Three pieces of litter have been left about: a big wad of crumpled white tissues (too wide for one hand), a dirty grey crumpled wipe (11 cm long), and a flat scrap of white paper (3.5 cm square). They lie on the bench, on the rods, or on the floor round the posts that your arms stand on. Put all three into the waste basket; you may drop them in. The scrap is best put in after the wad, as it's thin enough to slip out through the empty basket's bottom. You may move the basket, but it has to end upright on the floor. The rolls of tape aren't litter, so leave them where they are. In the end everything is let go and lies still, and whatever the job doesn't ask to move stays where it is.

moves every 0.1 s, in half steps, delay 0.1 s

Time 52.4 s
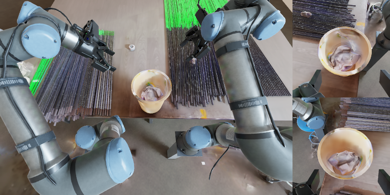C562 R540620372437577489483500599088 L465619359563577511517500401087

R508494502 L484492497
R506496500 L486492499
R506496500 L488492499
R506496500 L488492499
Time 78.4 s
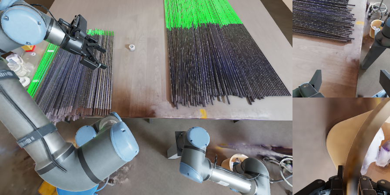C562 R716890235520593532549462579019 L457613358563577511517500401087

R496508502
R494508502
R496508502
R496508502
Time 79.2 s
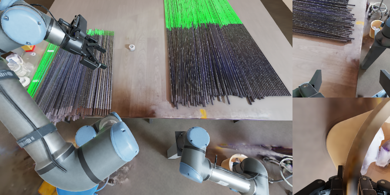C562 R716892235520593532549462579019 L457613358563577511517500401087

R496508502
R496508502
R496510504
R496510504
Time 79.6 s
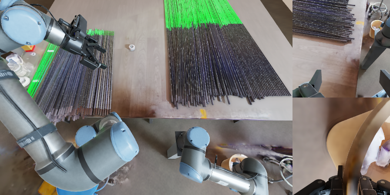C562 R716892235520593532549462579019 L457613358563577511517500401087

R500500500
R500500500
hold
hold
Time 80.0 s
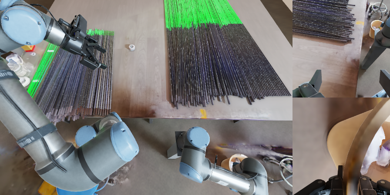C562 R716892235520593532549462578019 L457613358563577511517500401087

R496504502
R496504502
R496502502500500500527
R496498500500500500527
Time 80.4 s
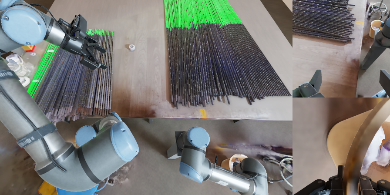C562 R716892235520593532549462578019 L457613358563577511517500401087

R496488496500500498527
R498478492500500500517
R495450482
R489428475
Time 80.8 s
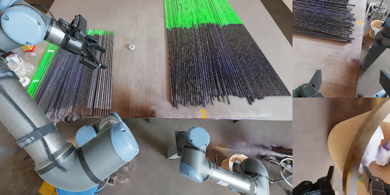C562 R715889234520593532549462578046 L457613358563577511517500401087

R486412469
R486414469
R462422464496484498500
R440430459492468496500
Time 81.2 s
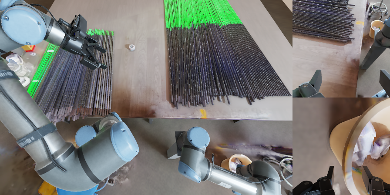C562 R711876229520593532549462579046 L457613358563577511517500401087

R424434454488458495500
R422436454488458497500
R422436454488458497500
R422436454488458497500
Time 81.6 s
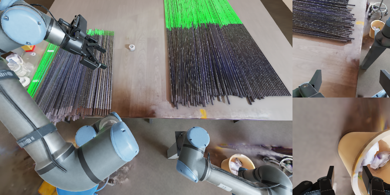C562 R698864221514594530527467591046 L457613358563577511517500401087

R454458469492474498500
R481480485496488500500
hold
hold
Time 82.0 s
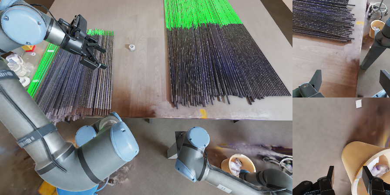C562 R690858216510595528512471595046 L457613358563577511517500401087

hold
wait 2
R502510508500496500500
R500538530496482498500
R493582562488462497500
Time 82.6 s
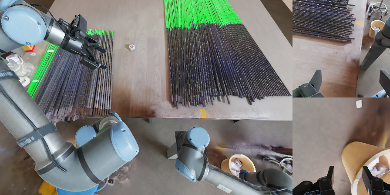C562 R690859217510596528510471595046 L457613358563577511517500401087

R481624591482440497500
R466650612478426497500
R447664623478414495500
R425668624478410495500
